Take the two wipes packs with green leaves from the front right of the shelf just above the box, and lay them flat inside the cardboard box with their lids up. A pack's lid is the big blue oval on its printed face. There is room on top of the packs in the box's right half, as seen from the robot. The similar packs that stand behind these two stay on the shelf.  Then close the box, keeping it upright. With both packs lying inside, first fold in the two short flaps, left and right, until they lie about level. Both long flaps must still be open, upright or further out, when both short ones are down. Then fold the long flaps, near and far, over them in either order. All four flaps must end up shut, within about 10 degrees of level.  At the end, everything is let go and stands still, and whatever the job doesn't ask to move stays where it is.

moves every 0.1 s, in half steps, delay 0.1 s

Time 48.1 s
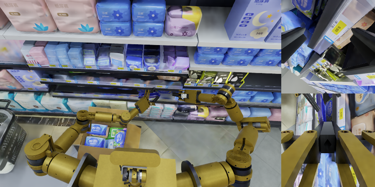C556 R558754415454569555505440580000e650731344 L530777438562518576453431555073e407739363

L493502510455480447500e505520486
L487506513455478447500e505520486
L487510513455478447500e505520486
L487514511455478449500e505522486
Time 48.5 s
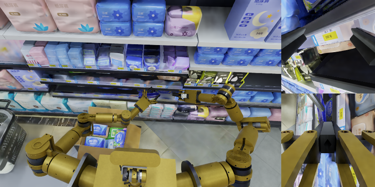C556 R558754415454569555505440580000e650731344 L527777441557520579424477561073e408743360

L485516511457478449500e505520486
L485518509459478448500e505520486
L483522509459476450500e505520484
L480526507459476452500e505520484
